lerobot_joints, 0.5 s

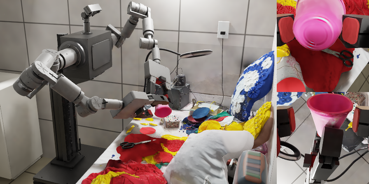R joints -15 21 147 100 23 34 -14, 508 -177 232, 37 87 -33, -71 4 -71, 106. L joints -55 103 -141 101 16 0 -29, 508 -115 208, 30 -70 -64, -60 -67 45, 49. Camera 939 -1679 890, -32 88 -34, 94 34 0
{"right_j1.pos": -14.8, "right_j2.pos": 20.9, "right_j3.pos": 146.6, "right_j4.pos": 100.1, "right_j5.pos": 22.8, "right_j6.pos": 33.6, "right_j7.pos": -14.4, "right_grip.pos": 100, "left_j1.pos": -55.2, "left_j2.pos": 103.4, "left_j3.pos": -141.1, "left_j4.pos": 100.7, "left_j5.pos": 15.6, "left_j6.pos": 0.2, "left_j7.pos": -29.0, "left_grip.pos": 47}

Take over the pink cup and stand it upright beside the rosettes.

{"right_j1.pos": -21.3, "right_j2.pos": 28.0, "right_j3.pos": 153.1, "right_j4.pos": 103.0, "right_j5.pos": 30.5, "right_j6.pos": 24.4, "right_j7.pos": -21.2, "right_grip.pos": 100, "left_j1.pos": -55.2, "left_j2.pos": 103.4, "left_j3.pos": -141.0, "left_j4.pos": 100.7, "left_j5.pos": 15.6, "left_j6.pos": 0.2, "left_j7.pos": -29.0, "left_grip.pos": 37}
